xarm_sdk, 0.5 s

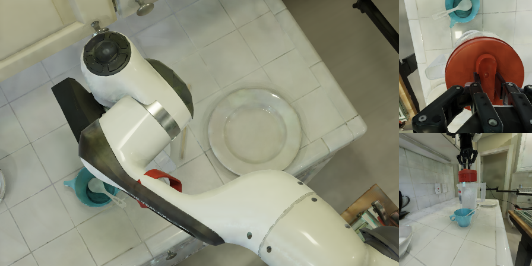R 522 59 289, 0 0 -100, 96 -26 0, 25. Camera 193 181 1492, 18 -16 -97, -67 -74 0
arm.set_servo_cartesian([522.3, 59.1, 289.5, -180.0, -0.2, 74.7])
arm.set_gripper_position(244)

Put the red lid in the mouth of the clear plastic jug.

arm.set_servo_cartesian([522.7, 60.9, 282.1, -180.2, -0.2, 74.5])
arm.set_gripper_position(0)
